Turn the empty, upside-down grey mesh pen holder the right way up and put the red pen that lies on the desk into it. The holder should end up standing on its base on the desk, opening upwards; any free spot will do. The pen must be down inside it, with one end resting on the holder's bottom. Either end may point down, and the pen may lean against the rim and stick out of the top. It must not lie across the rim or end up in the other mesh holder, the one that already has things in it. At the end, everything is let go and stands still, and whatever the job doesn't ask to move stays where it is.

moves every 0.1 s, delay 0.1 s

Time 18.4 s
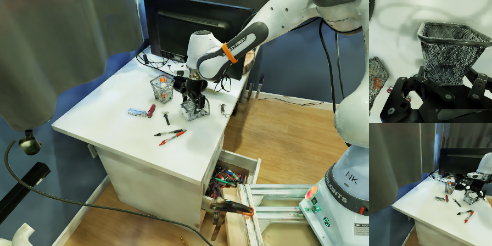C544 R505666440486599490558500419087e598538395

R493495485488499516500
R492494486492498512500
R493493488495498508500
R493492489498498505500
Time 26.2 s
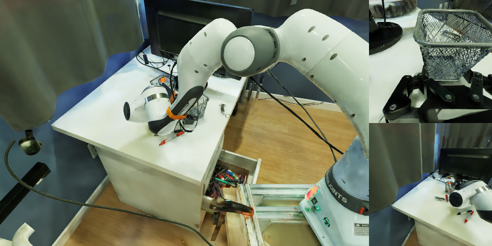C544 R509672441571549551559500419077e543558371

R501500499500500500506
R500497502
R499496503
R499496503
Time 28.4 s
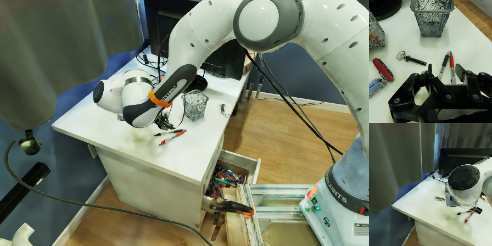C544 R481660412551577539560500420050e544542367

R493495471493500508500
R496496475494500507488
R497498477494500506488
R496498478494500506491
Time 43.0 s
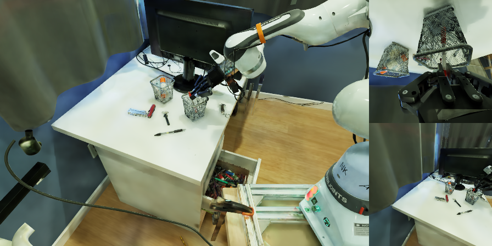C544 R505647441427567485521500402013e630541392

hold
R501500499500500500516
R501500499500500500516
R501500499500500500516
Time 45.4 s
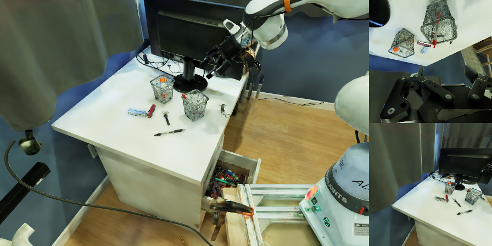C544 R516619443428568486521501402087e639524379

R500493499
R501493500
R502495501
R502497502
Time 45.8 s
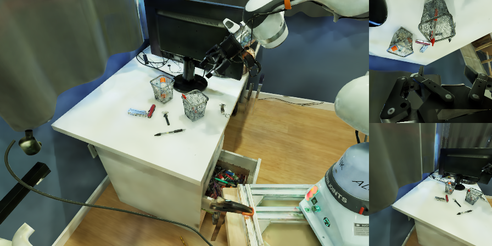C544 R516617442427567484520499402087e639523378

R501499502
hold
hold
hold
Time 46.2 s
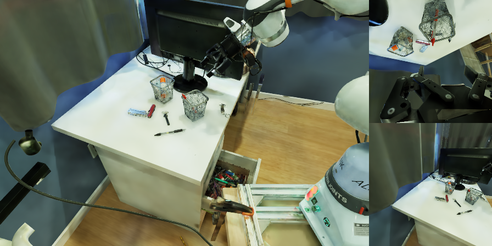C544 R517617443428567484521500402087e639523378

hold
hold
hold
hold
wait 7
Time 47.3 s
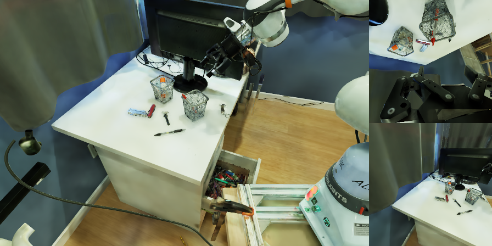C544 R517617443427567484521500402087e639523378

done
